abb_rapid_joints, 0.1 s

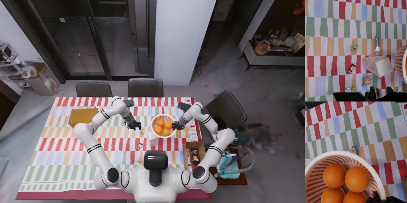R joints 61 69 -107 -83 -88 -98 237, 359 -152 287, 4 25 -97, -16 -96 -25, 5. L joints -79 -58 120 79 69 97 -234, 333 118 358, 0 -25 -97, 0 -97 25, 30. Camera -111 26 1373, 55 -1 -84, 0 -100 1
T_ROB_R: MoveAbsJ [61.1,68.8,-107.0,-82.9,-87.7,-98.4,237.0], vmax, fine, tool0;
T_ROB_R: g_MoveTo 4.6;
T_ROB_L: MoveAbsJ [-78.7,-57.8,120.3,78.9,68.6,96.9,-233.6], vmax, fine, tool0;
T_ROB_L: g_MoveTo 30.1;

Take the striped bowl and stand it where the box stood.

T_ROB_R: MoveAbsJ [65.0,71.9,-108.6,-82.3,-87.7,-98.6,237.1], vmax, fine, tool0;
T_ROB_R: g_MoveTo 0.0;
T_ROB_L: g_MoveTo 29.3;
